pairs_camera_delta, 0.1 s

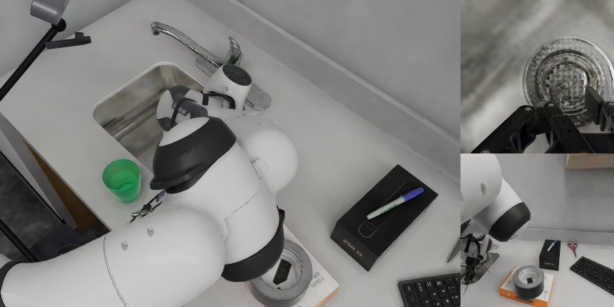R -130 10 1215, -43 52 74, -2 -83 56, 30. Camera 897, 0 -56 -83

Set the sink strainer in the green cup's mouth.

position x=-1 y=-1 z=+0 rotation rx=-0.2 ry=+0.1 rz=-0.3 grip=+1
